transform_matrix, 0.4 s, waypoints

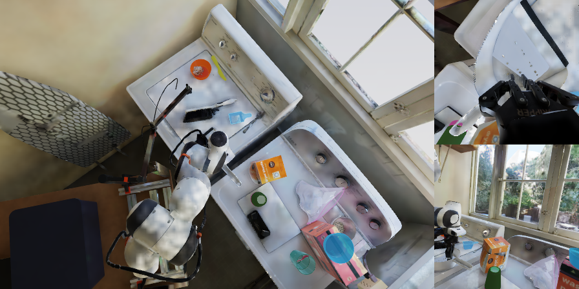R 370 336 35, -1 0 -100, 27 96 0, 23. Camera 320 123 1345, 4 19 -98, 98 -20 1
matrix: -0.964 0.267 -0.011 0.370 0.267 0.964 -0.001 0.336 0.010 -0.004 -1.000 0.035; gripper: 0.023

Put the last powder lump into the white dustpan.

matrix: -0.970 0.243 0.012 0.377 0.243 0.970 -0.003 0.327 -0.013 0.000 -1.000 0.105; gripper: 0.022
